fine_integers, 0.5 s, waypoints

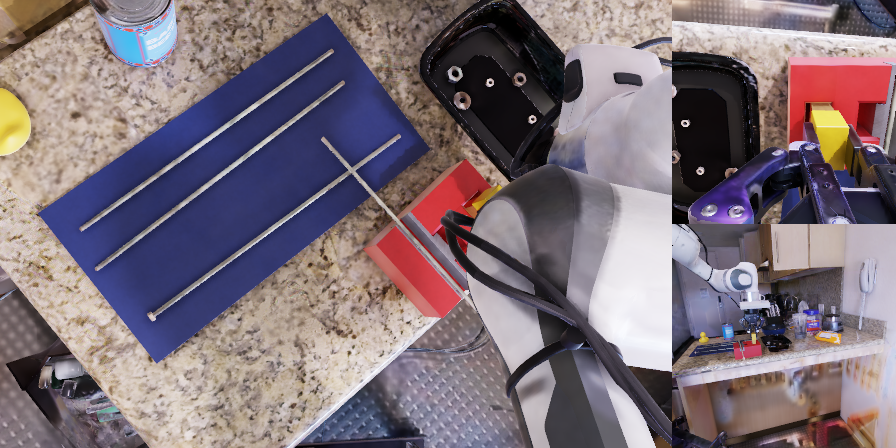R 536 -80 104, -2 1 -100, -67 74 2, 23. Camera 455 200 708, 10 -19 -98, -2 -98 19
53634,-8003,10353,11193,-29175,-202,2317

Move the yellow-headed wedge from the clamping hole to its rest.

53790,-7909,9950,11160,-29369,-55,8
